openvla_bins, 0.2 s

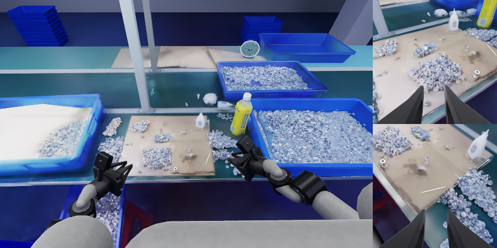R 164 121 659, -59 -8 80, 66 -62 42, 23. L -203 143 631, 46 -38 80, 87 35 -34, 23. Base. Camera 690, 1 -70 -71

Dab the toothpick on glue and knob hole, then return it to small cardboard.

123 126 132 122 122 101 68 128 128 128 128 128 128 68 128 128 128
